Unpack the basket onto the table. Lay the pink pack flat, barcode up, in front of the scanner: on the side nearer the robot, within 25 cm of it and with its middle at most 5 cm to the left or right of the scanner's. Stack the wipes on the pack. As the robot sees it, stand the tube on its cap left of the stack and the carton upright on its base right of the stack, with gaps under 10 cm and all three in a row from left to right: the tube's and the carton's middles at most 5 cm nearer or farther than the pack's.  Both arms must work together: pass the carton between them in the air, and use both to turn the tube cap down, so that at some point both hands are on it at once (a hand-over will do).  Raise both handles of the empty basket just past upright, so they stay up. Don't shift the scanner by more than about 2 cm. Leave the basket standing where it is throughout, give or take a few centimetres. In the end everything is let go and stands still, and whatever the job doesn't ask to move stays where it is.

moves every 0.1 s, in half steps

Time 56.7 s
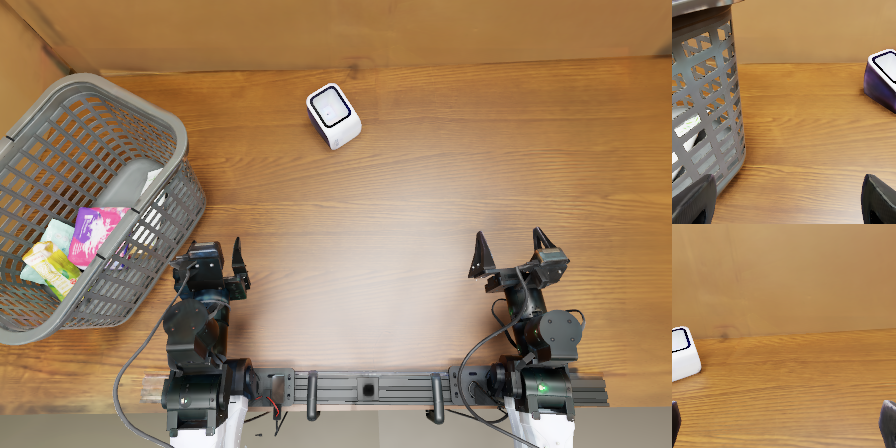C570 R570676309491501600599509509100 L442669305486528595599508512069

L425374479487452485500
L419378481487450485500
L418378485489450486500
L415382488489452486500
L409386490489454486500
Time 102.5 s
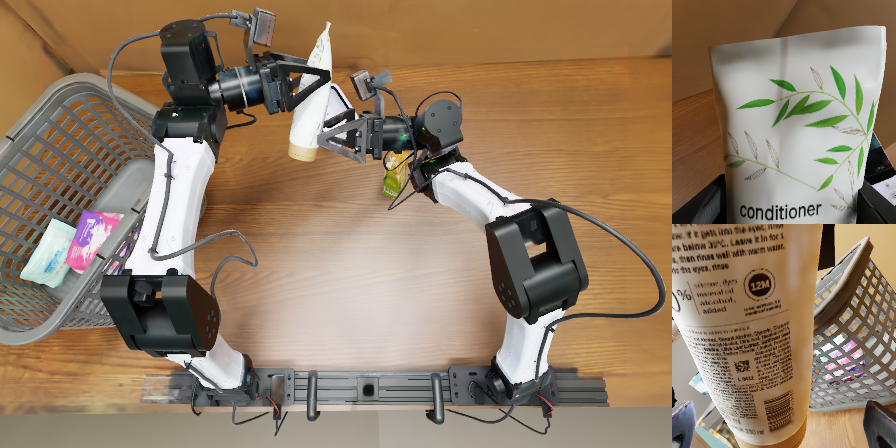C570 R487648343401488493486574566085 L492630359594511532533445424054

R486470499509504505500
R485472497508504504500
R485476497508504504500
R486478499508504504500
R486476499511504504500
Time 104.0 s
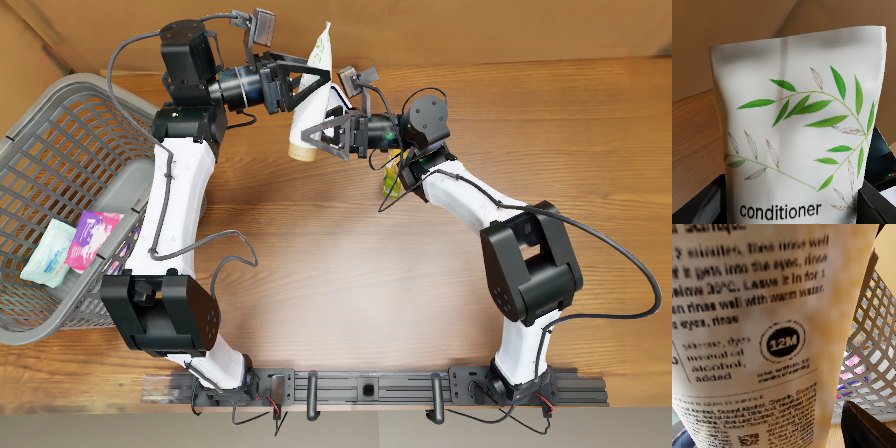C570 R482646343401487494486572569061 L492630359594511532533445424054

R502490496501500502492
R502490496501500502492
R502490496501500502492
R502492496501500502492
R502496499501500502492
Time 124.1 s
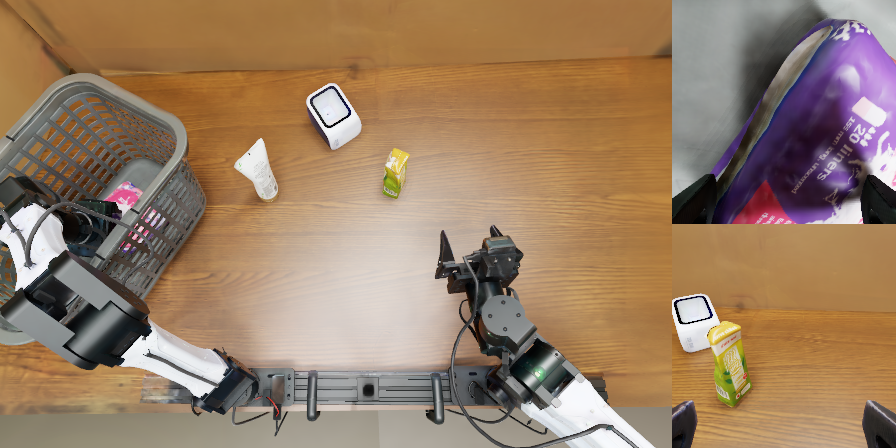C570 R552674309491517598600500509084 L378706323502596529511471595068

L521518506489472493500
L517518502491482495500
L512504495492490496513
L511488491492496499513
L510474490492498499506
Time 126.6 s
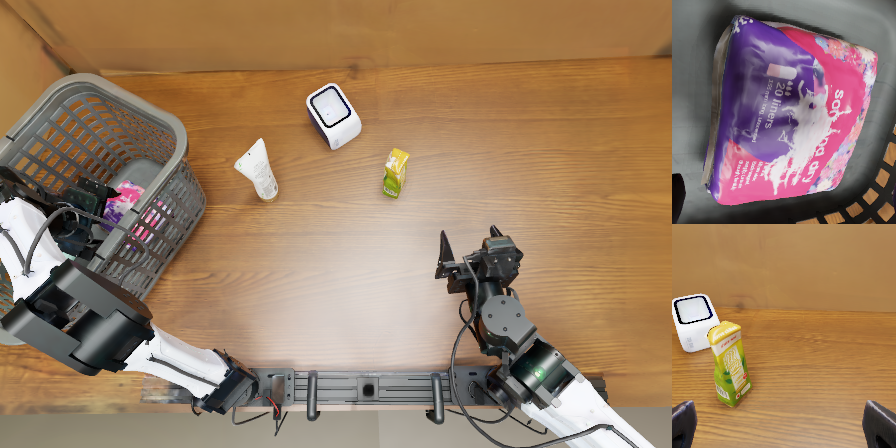C570 R552674309491517598600500509084 L380694325508593536536464586100

hold
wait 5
L497500505501506502500
L492498509504514502500
L489498512507520502500
L490502510506522501500
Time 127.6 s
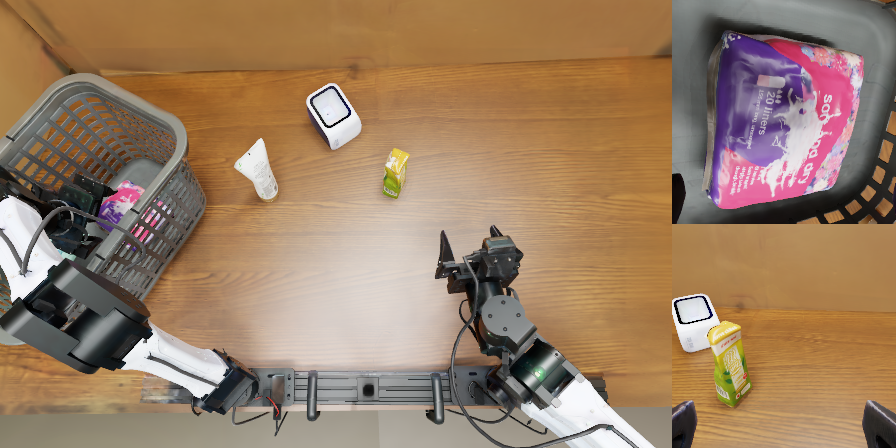C570 R552674309491517598600500509084 L378692326509592537541462583100

L496506508504516499500
L501506507503510500500
L503506503
L503506503
L503506503
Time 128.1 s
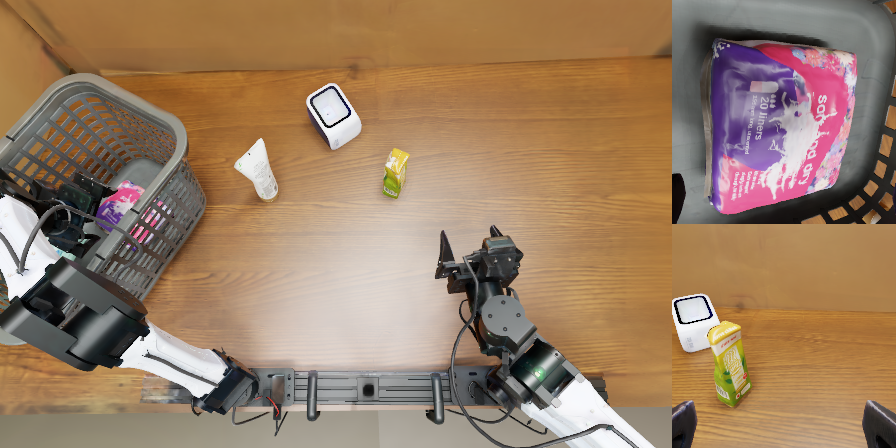C570 R552674309491517598600500509084 L378692327511592538545461580100

L501506502
L501506502
L501506502
L501506502
L501504502
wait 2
L503524503
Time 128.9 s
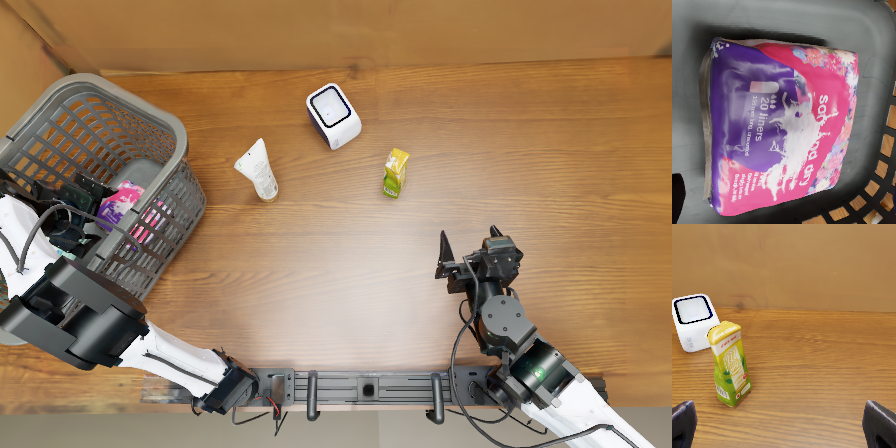C570 R552674309491517598600500509084 L378693327510592539546461580100

L505546506
L513566500
L521576493494500492500
L519574492494500492500
L518570493494500492500
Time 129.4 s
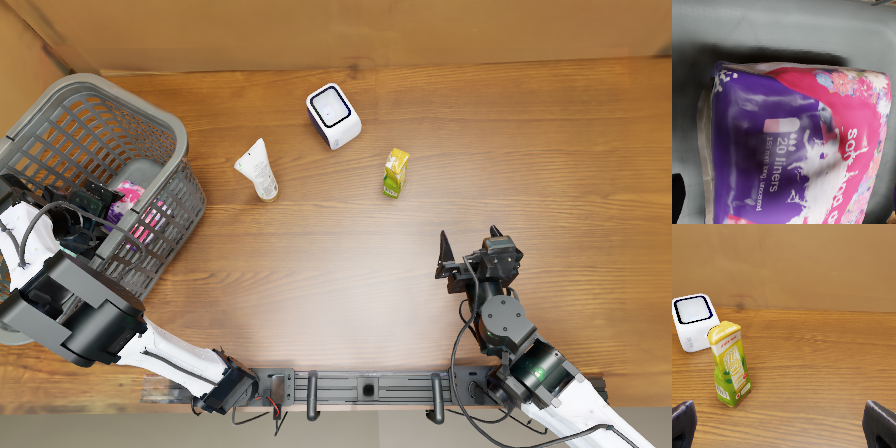C570 R552674309491517598600500509084 L376703329509591541546460579100

L525552505498500491500
L534536519501500489500
L541522531504500489500
L546518537505498488500
L548520536504498486500
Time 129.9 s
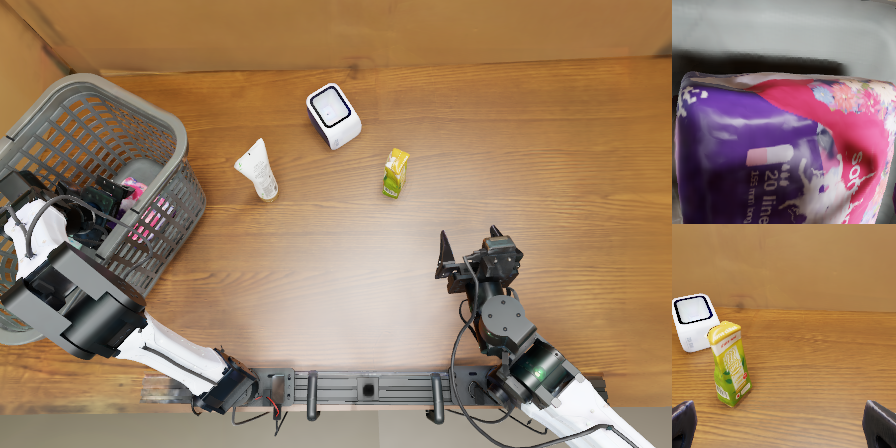C570 R552674309491517598600500509084 L379707335511589545547456576100

L546522534504496483500
L546524534504496483500
L546522534504496483500
L547522531501496486500
L545522530500496487500
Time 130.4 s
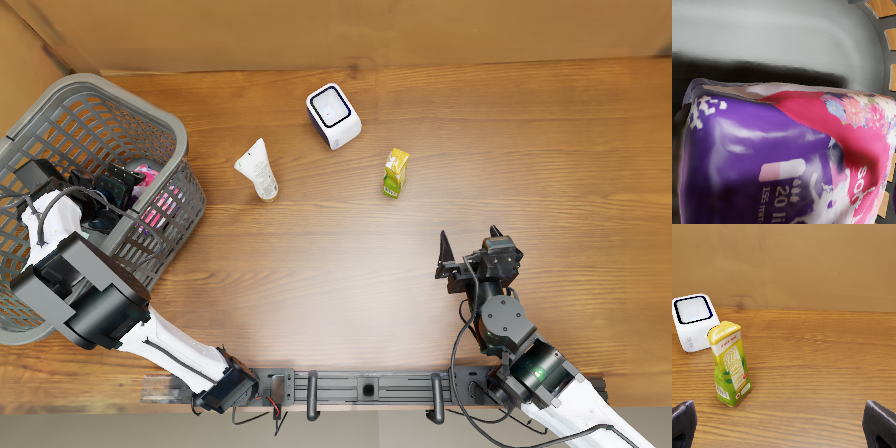C570 R552674309491517598600500509084 L384708343514586550545450574100

L542522522498496488500
L537522516495496488500
L533522512494496489500
L529520513494498492500
L525516511495498494500
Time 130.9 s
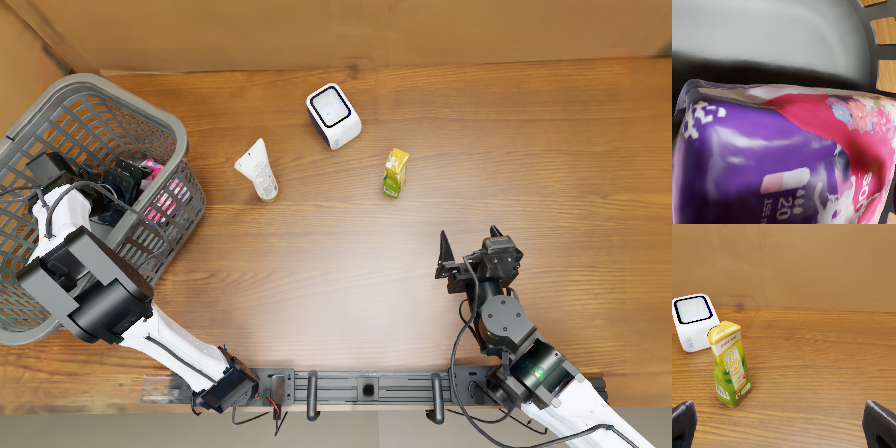C570 R552674309491517598600500509084 L387709346515585550543449574100

L523516509495498494500
L523508509495500494500
L523500509495500494500
L523492509493500495500
L523484509495500497500
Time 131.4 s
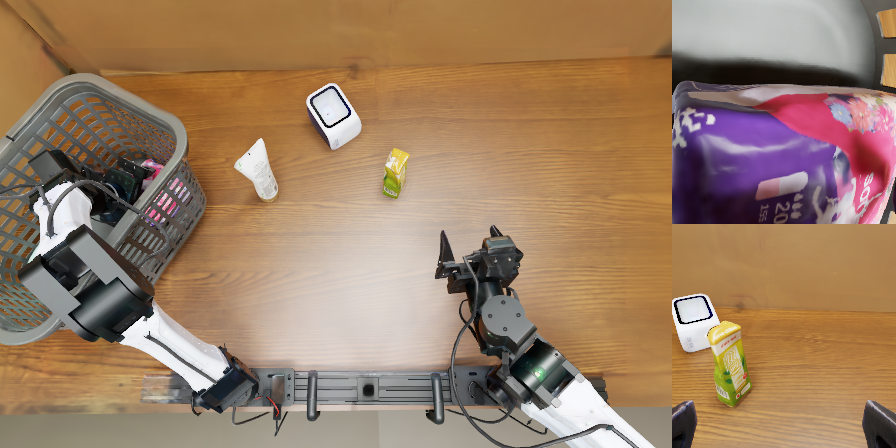C570 R552674309491517598600500509084 L388709346516586548543450576100

L517476514
L513468515
L508464516
L508460516
L510456515504500499495
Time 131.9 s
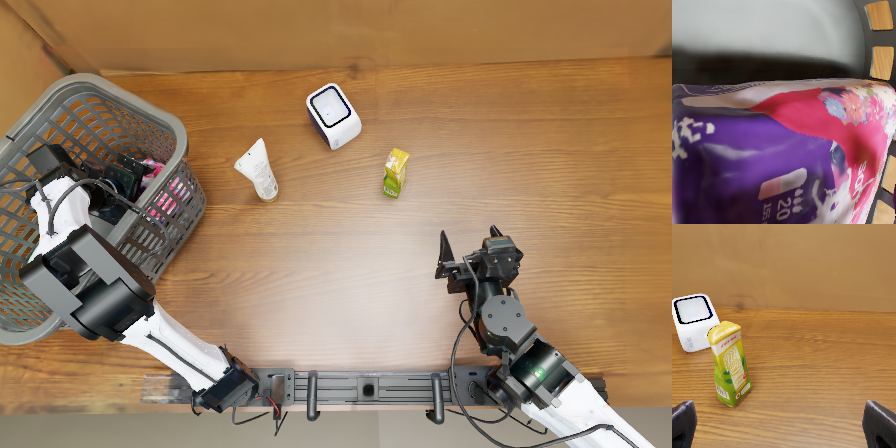C570 R552674309491517598600500509084 L389707346517587546542452577099

L510456515506500498495
L509454514509500498492
L509448514512500498494
L509444514513500497491
L509436514515500496491
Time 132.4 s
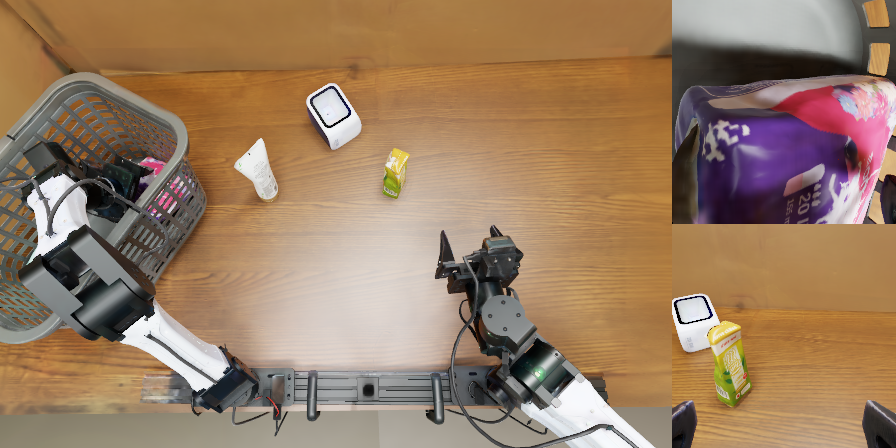C570 R552674309491517598600500509084 L389705346518588545542452577086

L506430513517500496491
L506426513520500496492
L509430514520500496495
L510432515519500498500
L510438515517500499500
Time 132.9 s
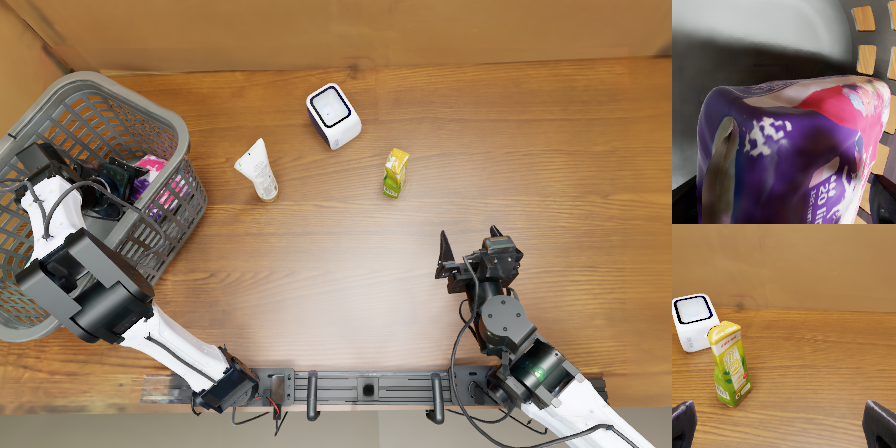C570 R552674309491517598600500509084 L389703346519586547540449576077

L511442514514500499500
L510444512514500499500
L509444514514500499500
L509450514513500500500
L506468511507500499500
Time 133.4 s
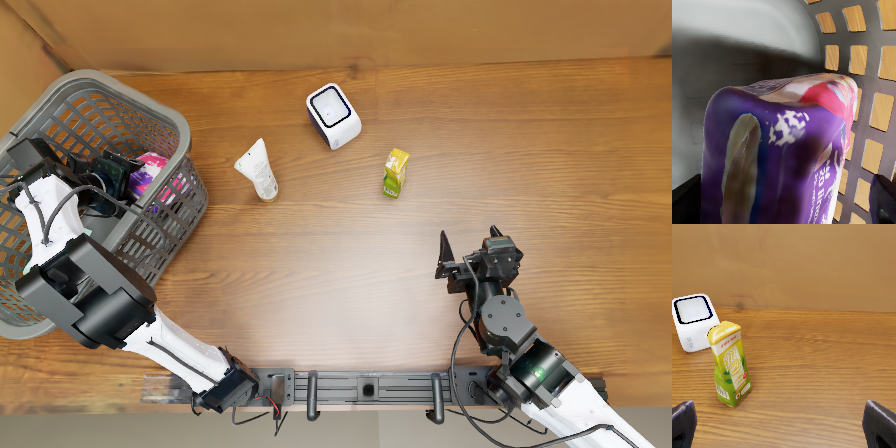C570 R552674309491517598600500509084 L389696347519583552541445573076

L505490503
L504504499
L503510497
L502510499
L499512496
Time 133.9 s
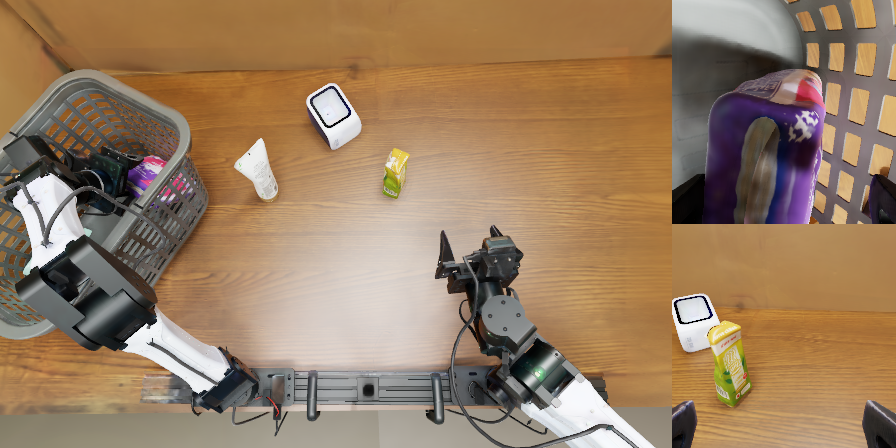C570 R552674309491517598600500509084 L390694348520582554540443572076

L499512496
L496510495
L496510495
L496510495
L495508497
L497508497
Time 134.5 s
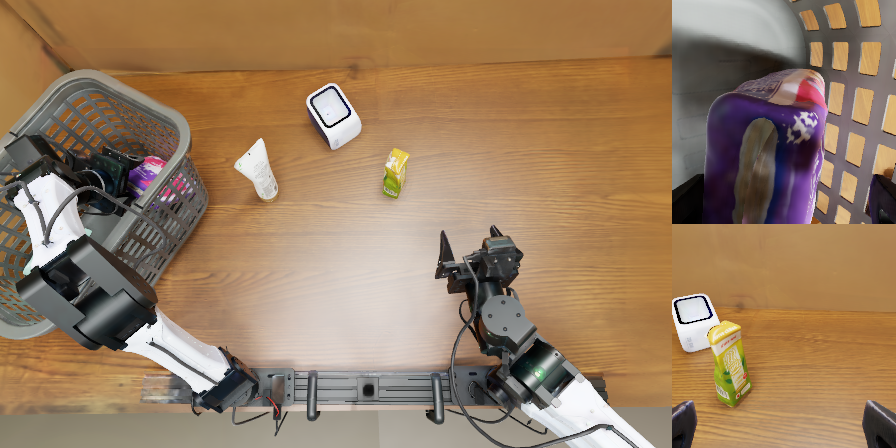C570 R552674309491517598600500509084 L390695348520583553540444572076

L497506497
L499506498
L499506498
L499506498
L498510494500500500495
L495514491500500500495
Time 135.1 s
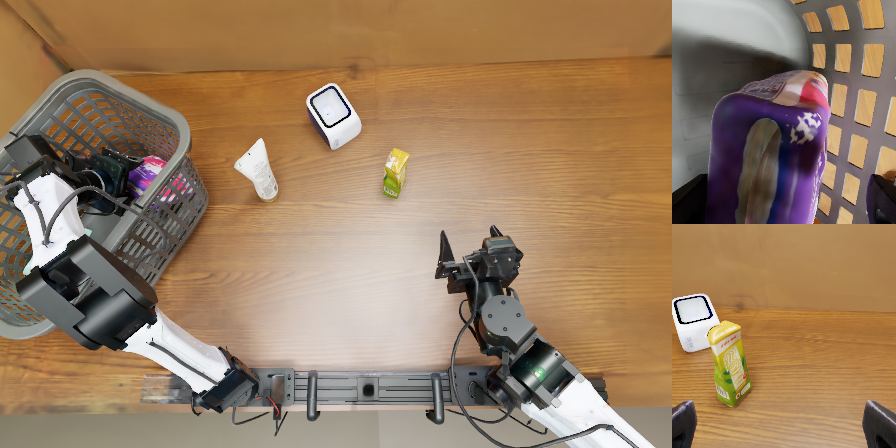C570 R552674309491517598600500509084 L390695348519583553540445573073

L496514493
L498518488499500498491
L497520484499502498495
L499518486500502497492
L498516488500502497491
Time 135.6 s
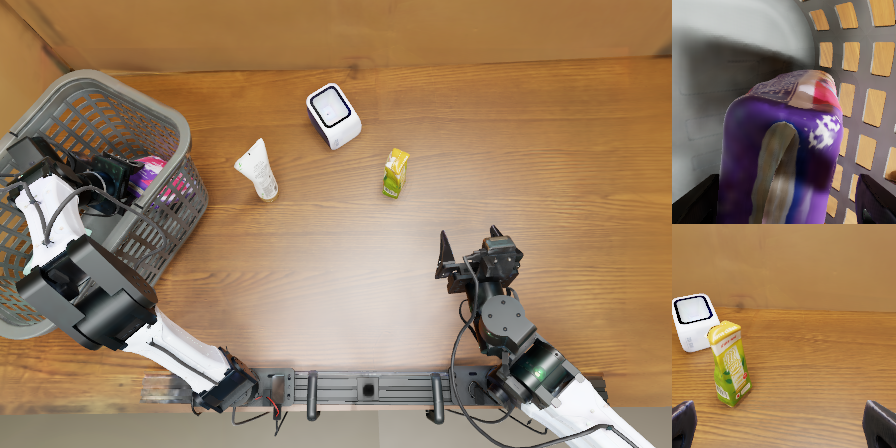C570 R552674309491517598600500509084 L390696347519583552541445573061

L497516490500502497491
L498514491502502499491
L498514491502502499491
L499514493500502497491
L499514493500502497491
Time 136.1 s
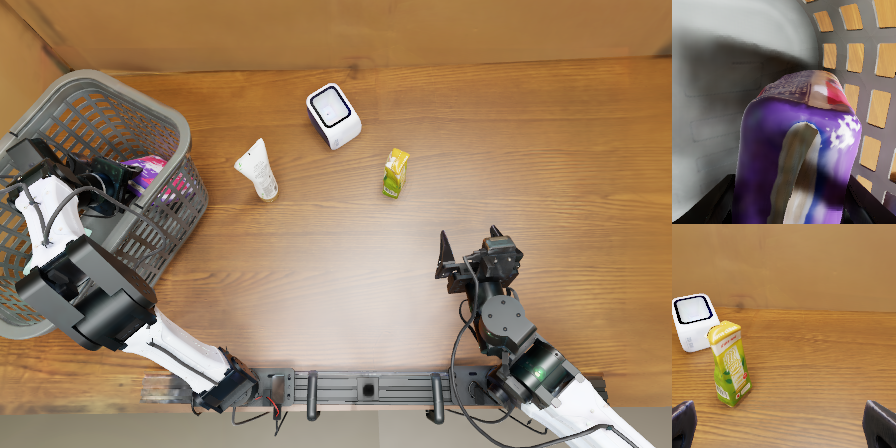C570 R552675309491517598600500509084 L389697347519583552541445573047

L499512493502500496491
L501512494502500496491
L503510495500500497491
L503508495497500500495
L503508495497500500495
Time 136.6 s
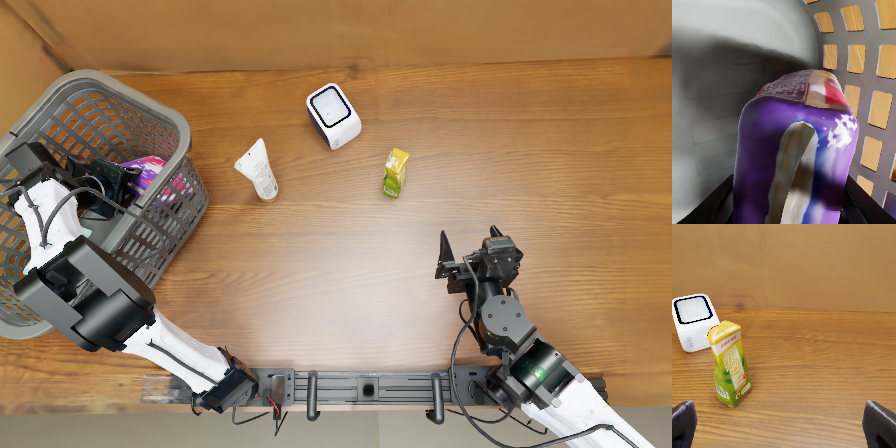C570 R552675309491517598600500509084 L389697347520582554540443572045

L502506496497500500495
L502506496497500500506
L502506496
L502506496
L502506496
L502506496
L502506496
L502506496
L501506494
L501506494
L496490485
L492472475
L489456468
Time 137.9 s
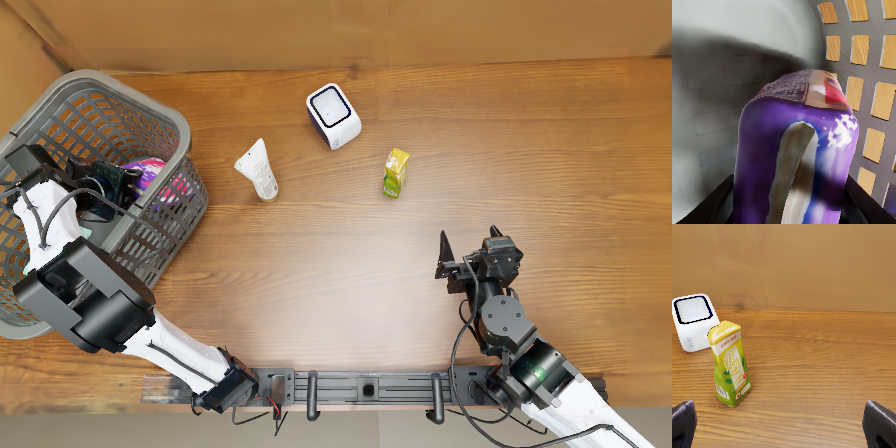C570 R552675309491517598600500509084 L390697344522582552540443572045

L480440467
L474416478507506518500
L471392487511512532500
L472364497518520544500
L476342502525524552500
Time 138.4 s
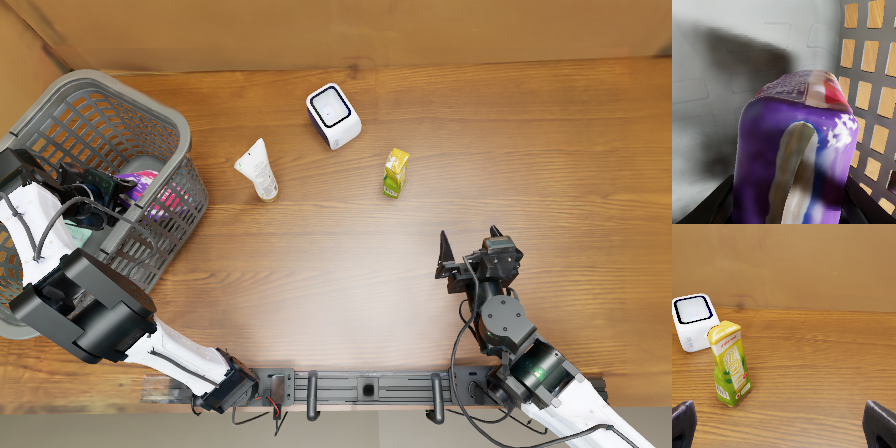C570 R552675309491517598600500509084 L390689336520586546547450573045

L483332504526526556500
L491332502523528556500
L497334503523530556500
L509336508524532558500
L519338510524532558500
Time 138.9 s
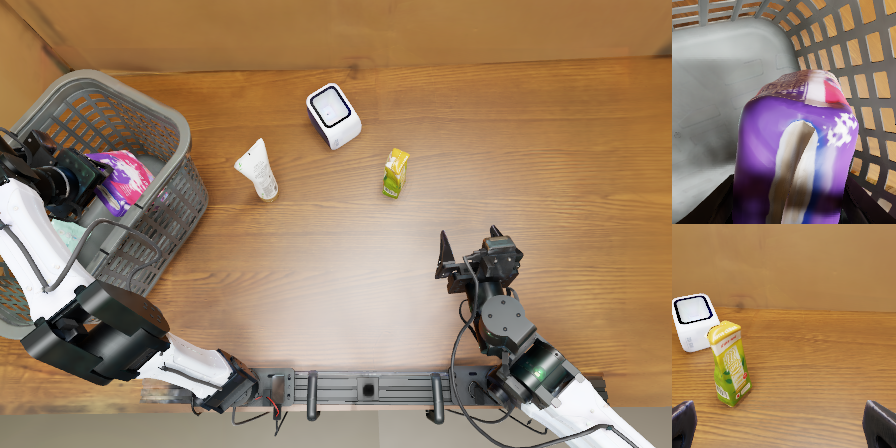C570 R552675309491517598600500509084 L389666335504586551572462558045

L525338508526532556500
L531340506526532556500
L538344505526532554500
L547348503528532552500
L552352504528532552500
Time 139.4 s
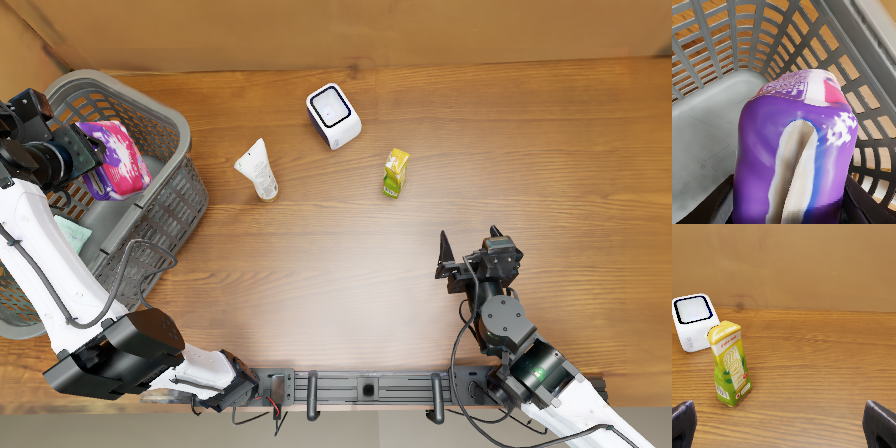C570 R552675309491517598600500509084 L396645336491580560591482538045

L561358499529532551500
L566364498529534551500
L570372494529534548500
L571376495532534549500
L577388496533534546500
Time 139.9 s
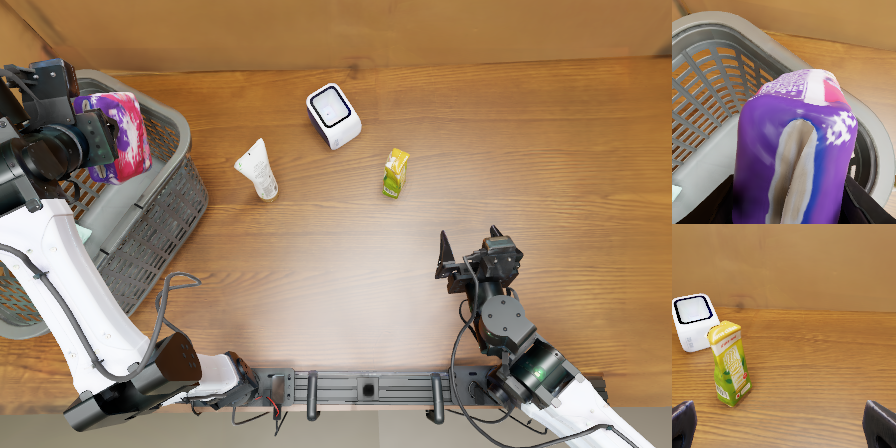C570 R552675309491517598600500509084 L410629337487568572599504514045

L583402494530534545500
L559434490520524530500
L559454493517524530500
L567464496518526532500
L559466493515522524500
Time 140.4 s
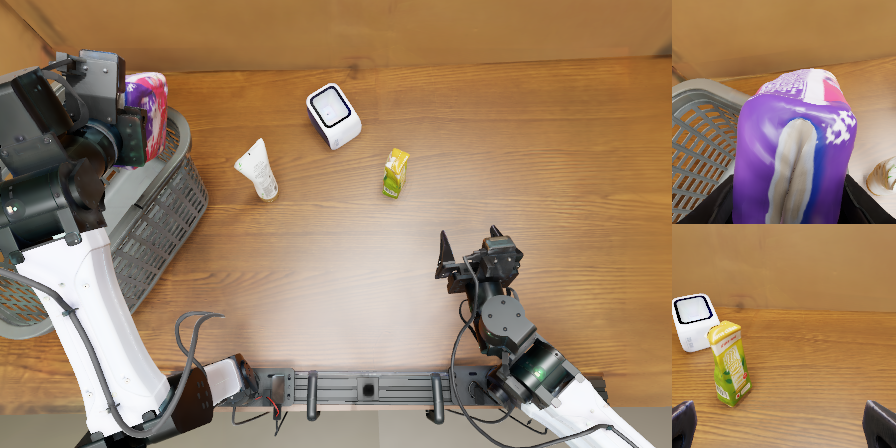C570 R552675309491517598600500509084 L424623338490559580597524495045

L562464487517524527500
L569468490521526529500
L562474490518522524500
L561482489516522526500
L563490492517522527500
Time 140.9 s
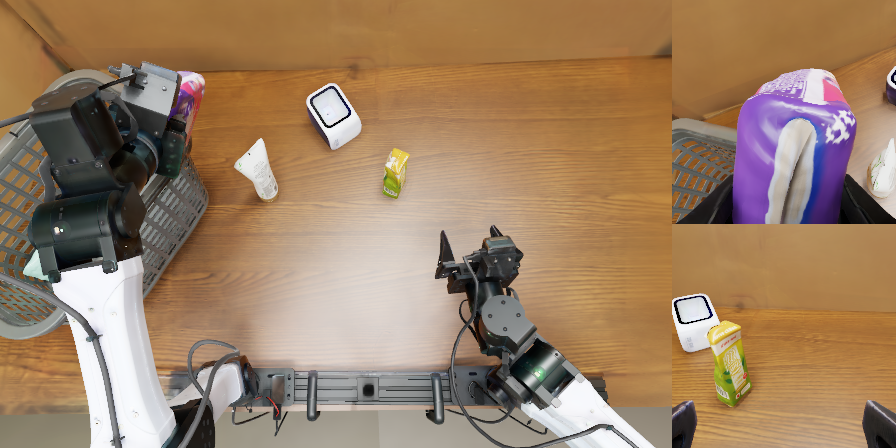C570 R552675309491517598600500509084 L437624338495552585590540481045

L560492492515520524500
L562502490512520524500
L562504493516520526500
L560504492516520526500
L558506491516520526500
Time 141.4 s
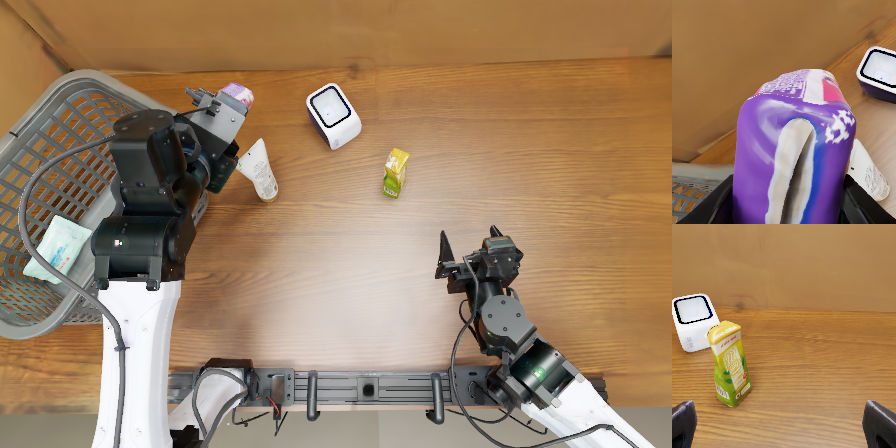C570 R552675309491517598600500509084 L452632338502549587578554468045

L557508494518520524500
L559514496518520524500
L557518497516520526500
L557520497516518526500
L557522500516518526500
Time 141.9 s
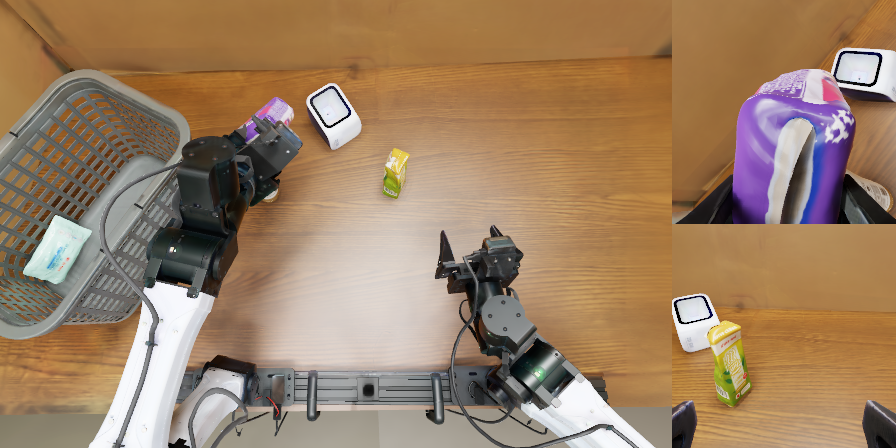C570 R552675309491517598600500509084 L466643338509545589561568460045

L537502498515512519500
L533504499515510519500
L539508504517512517500
L549526503515516521500
L535516502511512517500
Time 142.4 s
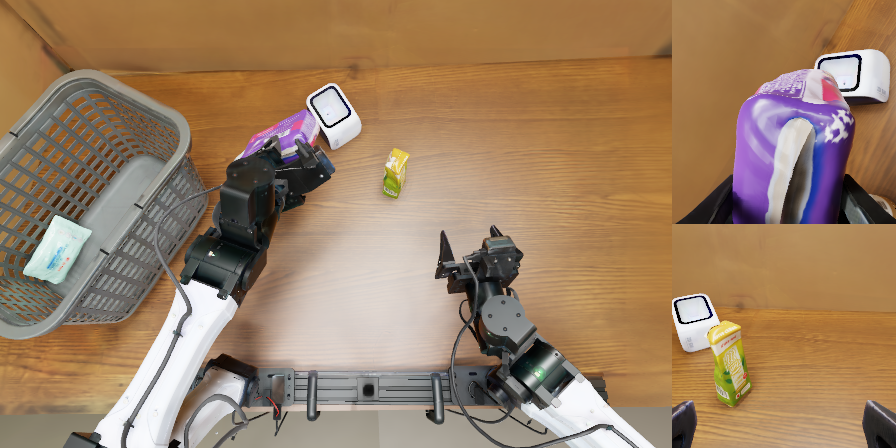C570 R552675309491517598600500509084 L475653339513542590547578457045

L532524507512512518500
L537530513514512520500
L544548513511514522500
L535538510508512519500
L529536513508512519500
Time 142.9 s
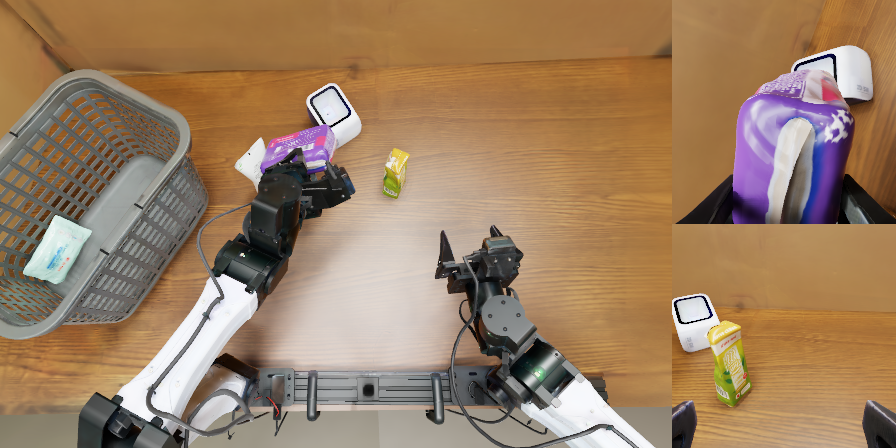C570 R552675309491517598600500509084 L482665340516540590531585457045

L528536515512512518500
L534552516511514522500
L529544510507512521500
L526542512509512521500
L524540516514512520500
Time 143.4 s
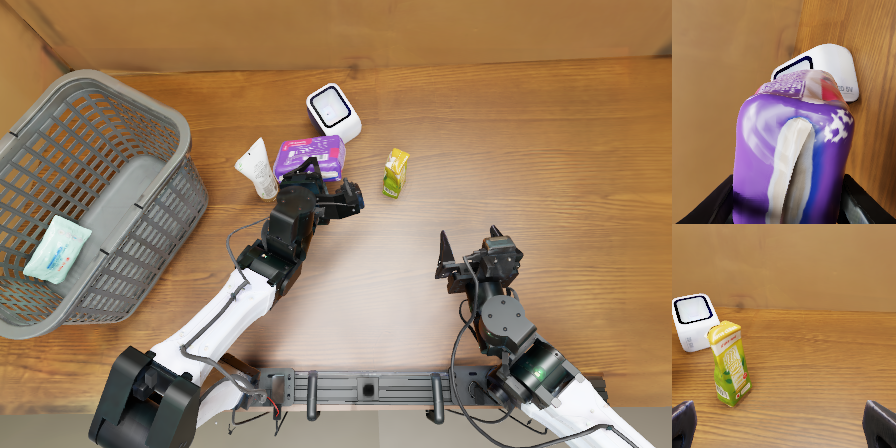C570 R552675309491517598600500509084 L486678342518537591516590460045

L525556518511514522500
L520550512505512519500
L519546513507512521500
L521542516511514520500
L523548515509514521500
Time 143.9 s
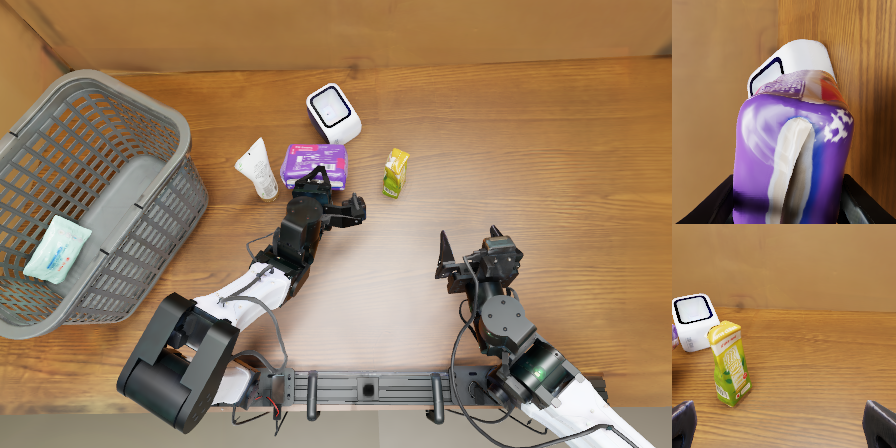C570 R552675309491517598600500509084 L488693345518537591500593463045

L520548509505514519500
L519532508506510511500
L518520509507508502500
L518514509506506498500
L518504509505504496500
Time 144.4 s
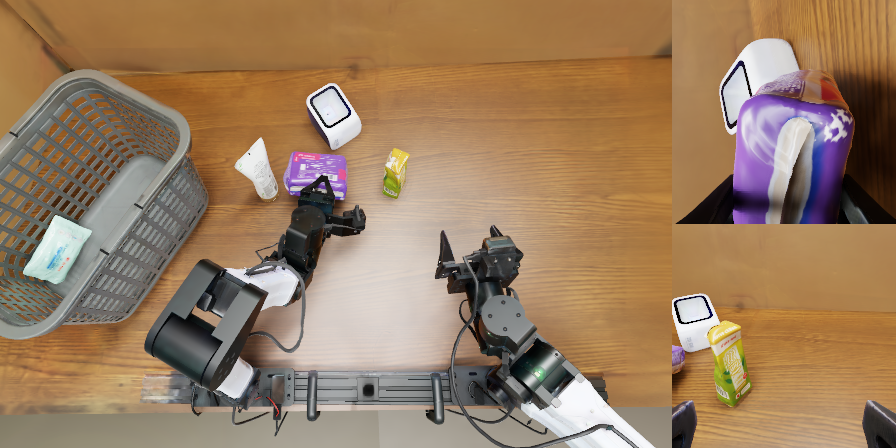C570 R552675309491517598600500509084 L488703345518538591490593463045

L518498509503504495500
L519496510505504493500
L519498510505504493500
L518502509503504495500
L518500509505504493500
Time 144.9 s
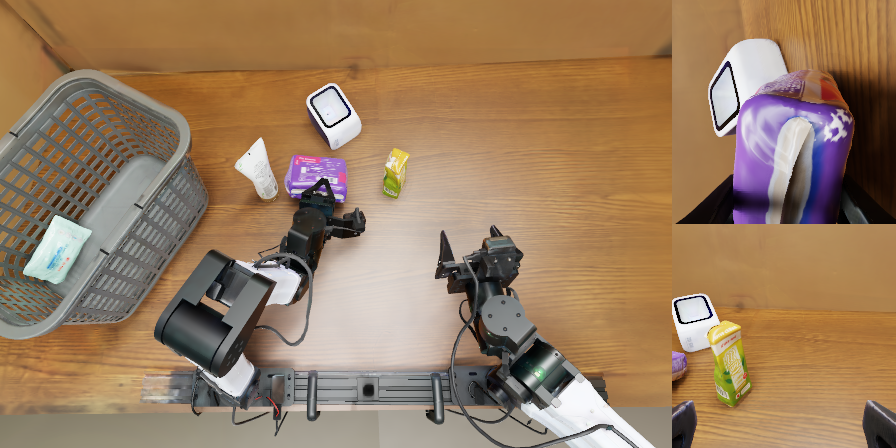C570 R552675309491517598600500509084 L488706345518538591490592463045

L518498509505504493500
L518494509505504493500
L518490506503504495500
L518490506503504495500
L516488507503504495500
L516488507503504495500
L516488507503504495500
L516488507503504495500
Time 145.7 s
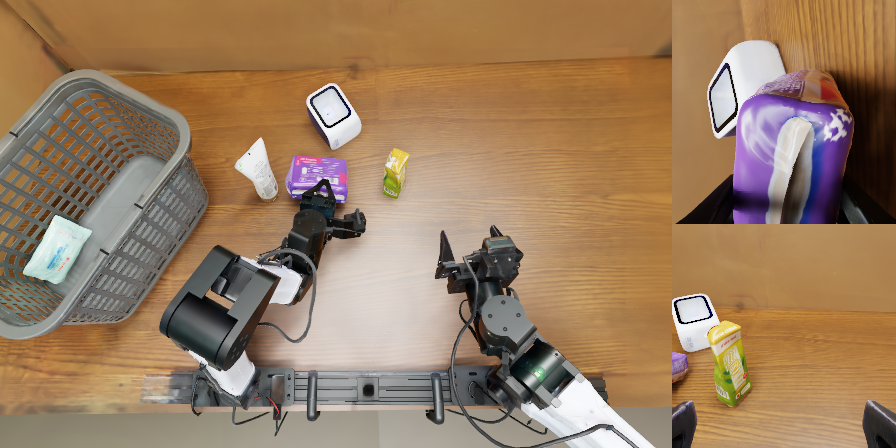C570 R552675309491517598600500509084 L489707345518537591491593464045

L515488509503504495500
L512490508503502495500
L509490508
L508488509
L504490507
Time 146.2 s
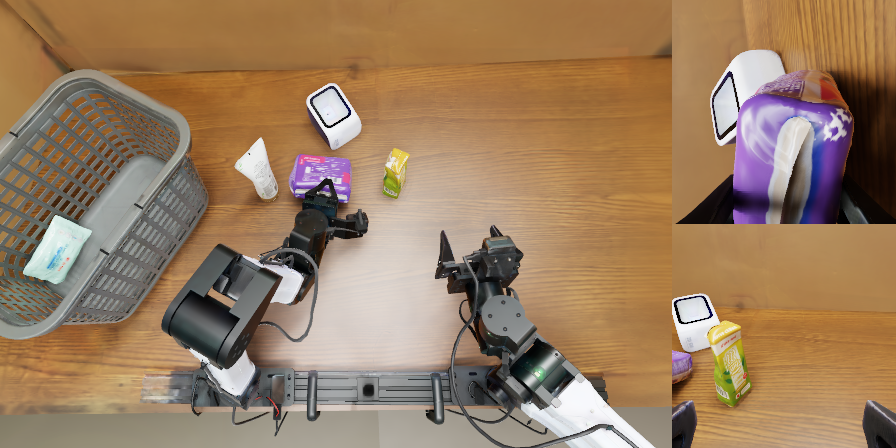C570 R552675309491517598600500509084 L490707345520536591491593465045

L502492506
L500494503
L498496501
L498496501
hold
L498496501
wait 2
L512500498
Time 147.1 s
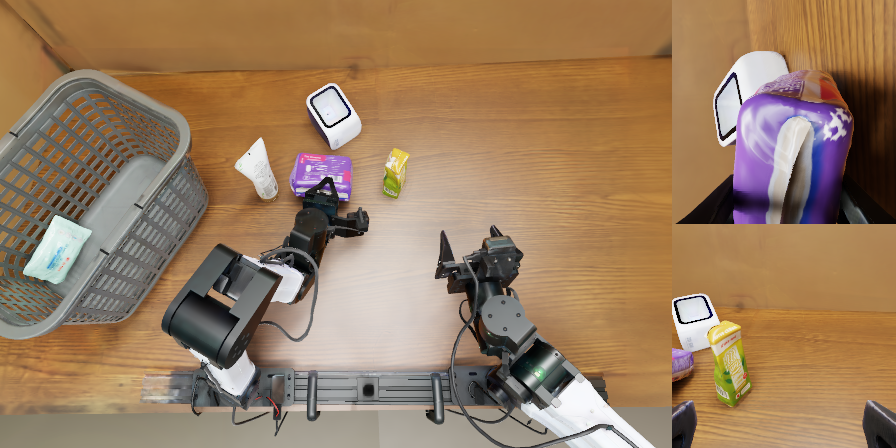C570 R552675309491517598600500509084 L491706345521536591492593465045

L525500495
L531502493
L525510492
L509516495497496503540
L499518498497494503540
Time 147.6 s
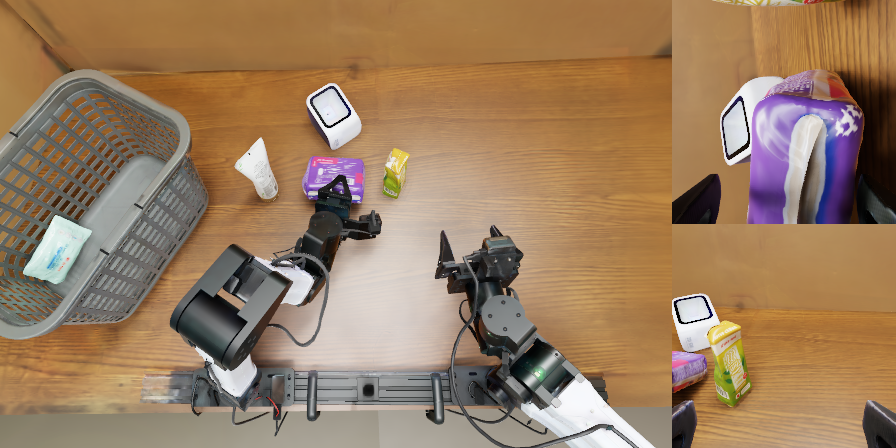C570 R552675309491517598600500509084 L497705344523534591492594466074

L493516501498494504536
L492514499498496504517
L490518488498498501508
L488524476
L485538463495498504500
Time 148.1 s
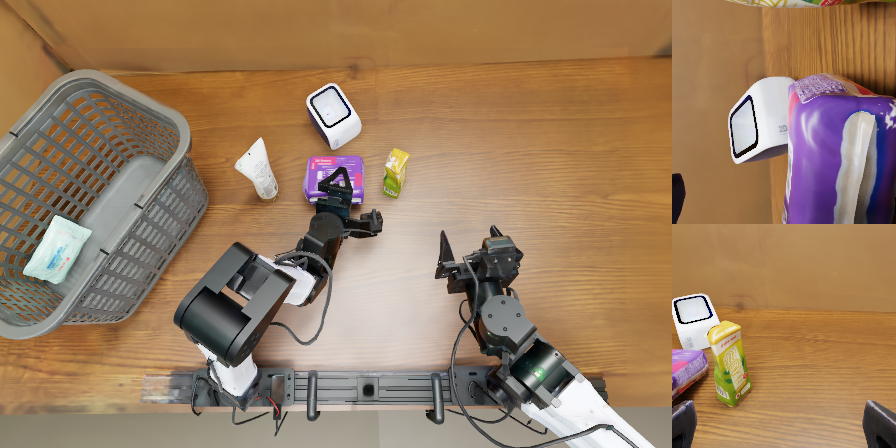C570 R552675309491517598600500509084 L498704344523531592495595470100

L478556451491498508500
L473552442489496509500
L469544435491496508500
L468526430492496506500
L467510429494496505500
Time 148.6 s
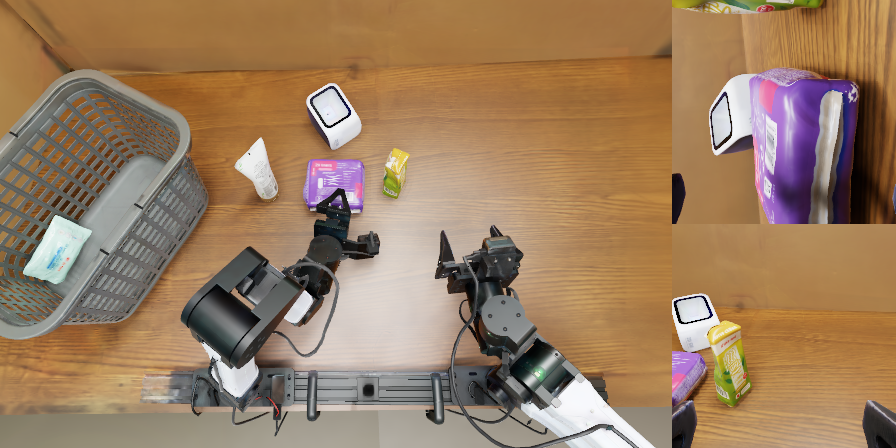C570 R552675309491517598600500509084 L496710334523534591492594467100

L467466429497496503500
L467432429497494503500
L445408471495484497500
L420398517491472489500
L406398544489464486500
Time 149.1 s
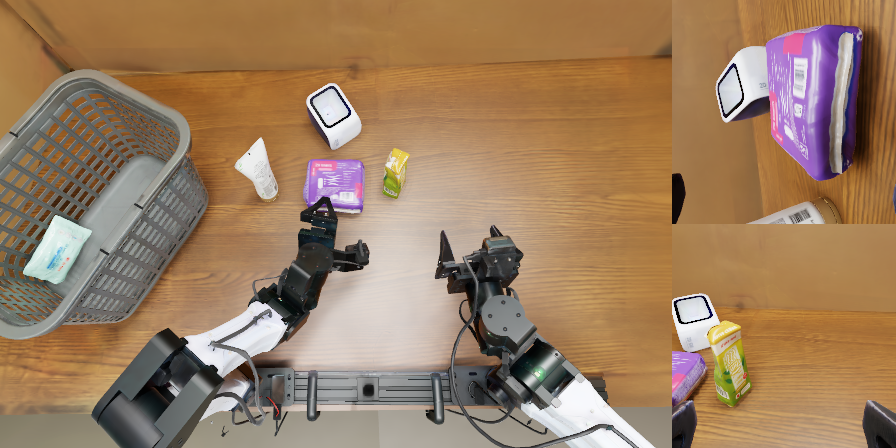C570 R552675309491517598600500509084 L487696326515543589492590458100

L410380554489462480500
L415376547491466479500
L414378540491468479500
L413382533491470479500
L412384526491472479500
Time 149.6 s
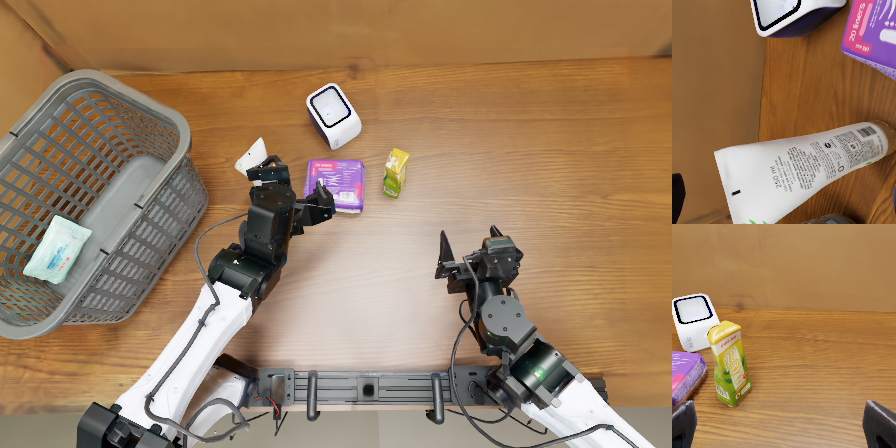C570 R552675309491517598600500509084 L467673335496553585511585448100

L409386518491474479500
L405388514491474479500
L401398509488474479500
L400410507485476479500
L394424504482476478500
